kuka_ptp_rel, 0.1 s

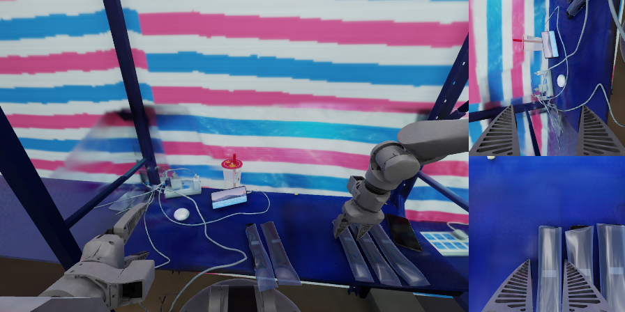R joints 40 -65 -153 -103 142 -36 -36, 222 -367 18, 17 -2 -98, -13 -99 0, 59. L joints 153 -17 -14 -164 83 -21 -27, 108 260 173, 93 0 -38, -38 3 -93, 119. Base. Camera -241 25 565, 89 0 -45, 0 -100 0

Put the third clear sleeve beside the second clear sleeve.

R: PTP_REL {A1 -0.03, A2 0.03, A3 0.00, A4 0.00, A5 0.00, A6 0.05, A7 0.03}
R: GRIP(57.3)
